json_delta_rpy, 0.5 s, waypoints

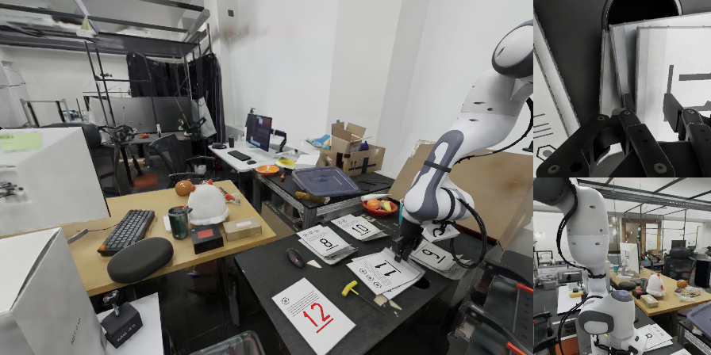R 411 -216 40, 4 10 -99, 32 94 10, 35. Camera 241 588 615, 72 -60 -36, -64 -77 0

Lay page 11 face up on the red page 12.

{"arm": {"position": {"x": 2.1, "y": -2.8, "z": -15.3}, "rotation": {"roll": -0.8, "pitch": 0.4, "yaw": 0.3}, "grip": 0.40}}
